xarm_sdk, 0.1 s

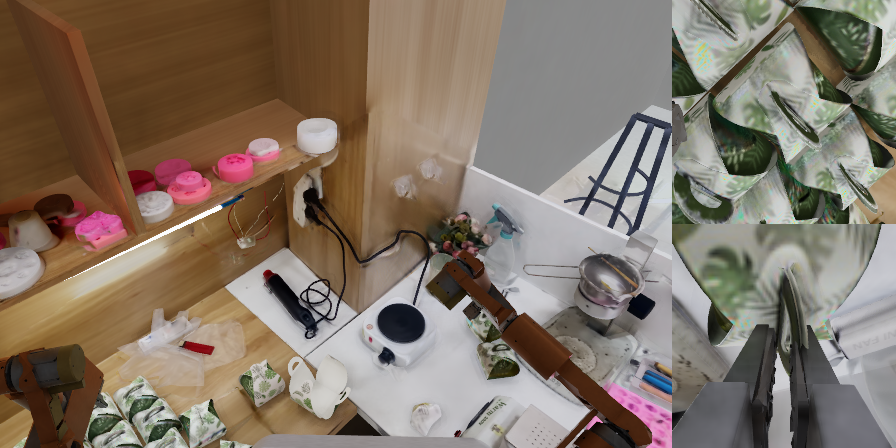R 743 -308 78, 34 -38 -86, 87 48 13, 4. L 432 453 110, 24 2 -97, 97 -2 24, 84. Camera 5 18 944, 77 2 -64, 2 -100 0
right.set_servo_cartesian([743.4, -308.5, 77.6, 171.1, 29.5, 114.4])
right.set_gripper_position(41)
left.set_servo_cartesian([432.3, 453.2, 109.9, 166.2, -1.1, 89.3])
left.set_gripper_position(846)

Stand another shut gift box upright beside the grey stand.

right.set_servo_cartesian([743.4, -308.5, 77.6, 171.2, 29.4, 114.6])
right.set_gripper_position(11)
left.set_servo_cartesian([432.4, 453.1, 109.9, 166.1, -1.1, 89.3])
